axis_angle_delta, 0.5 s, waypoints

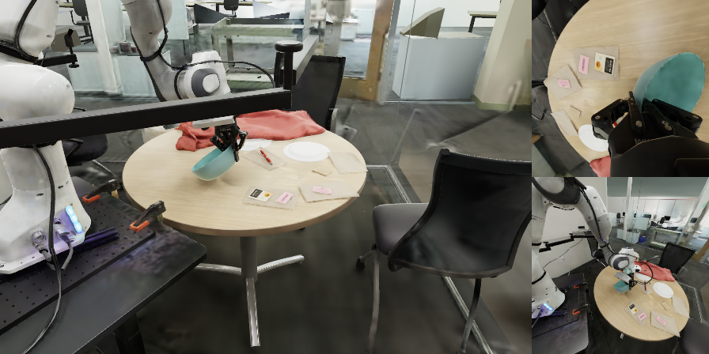R 544 -89 97, 7 -23 -97, -34 91 -24, 8. Camera -281 -802 632, 71 51 -49, 58 -82 0

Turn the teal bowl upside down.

position: -1.4 0.4 5.6; rotation: -0.93 -0.37 -0.04 26.3; gripper: 0.0
